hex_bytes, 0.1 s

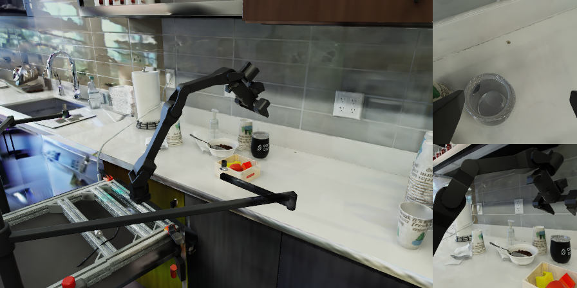R 191 380 1301, 61 72 34, 48 0 -88, 85. Camera 616, 0 38 93, 100 0 0

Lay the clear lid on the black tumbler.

done
